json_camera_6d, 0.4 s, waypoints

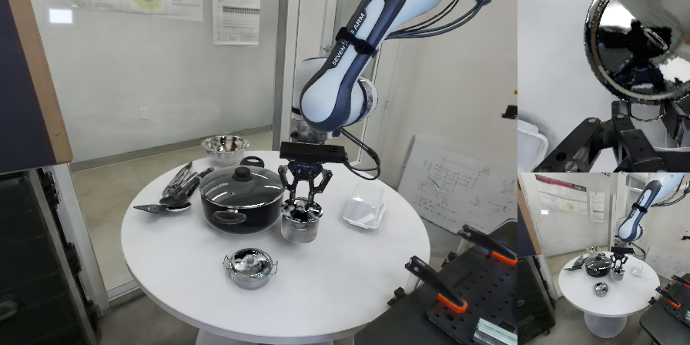R 110 75 753, -5 93 36, -98 -11 14, 31. Camera 518, 3 -89 -45
{"arm": {"position": [0.110, 0.075, 0.753], "rotation": [-0.168, 0.347, -0.923, -0.985, -0.105, 0.139], "gripper": 0.031}}

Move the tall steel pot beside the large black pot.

{"arm": {"position": [0.132, 0.024, 0.785], "rotation": [-0.396, 0.284, -0.873, -0.915, -0.201, 0.350], "gripper": 0.000}}
